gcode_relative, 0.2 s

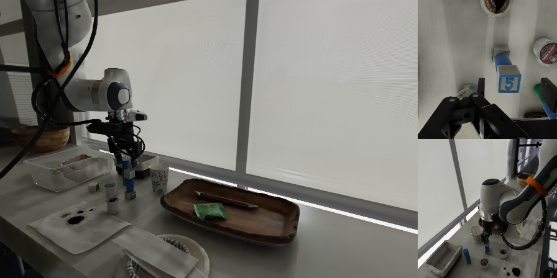R 526 204 150, 9 3 -100, -16 99 1, 67. Camera 0 -457 445, 84 48 -23, 50 -86 4

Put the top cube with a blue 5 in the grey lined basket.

G91 G1 X-0.2 Y0.0 Z0.5 A0.0 B0.0 C0.0 S67.1
